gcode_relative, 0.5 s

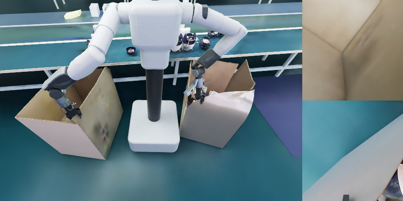R -79 -369 -157, -31 -21 -93, 79 49 -37, 25. L -316 514 -71, -4 -14 -99, 53 -84 10, 29. Camera -863 -5 748, 66 3 -75, 3 -100 -1

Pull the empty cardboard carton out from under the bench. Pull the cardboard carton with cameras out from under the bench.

T1 G91 G1 X-7.6 Y-0.2 Z0.1 A0.0 B-0.2 C0.9 S14.3
T2 G91 G1 X-3.0 Y-3.6 Z0.4 A0.1 B0.0 C0.5 S16.2
